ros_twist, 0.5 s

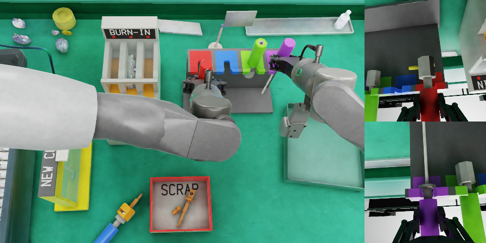R 556 -231 229, 73 -1 -69, 2 100 0, 26. L 501 -46 226, 69 -7 -72, 9 100 0, 26. Camera 155 24 838, 38 -3 -93, -2 -100 2

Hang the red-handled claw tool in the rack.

right_twist: {linear: {x: 0.000, y: 0.000, z: 0.000}, angular: {x: 0.00, y: 0.00, z: 0.00}}
right_gripper: {position: 0.042}
left_twist: {linear: {x: 0.007, y: 0.004, z: -0.003}, angular: {x: 0.00, y: 0.00, z: 0.00}}
left_gripper: {position: 0.000}
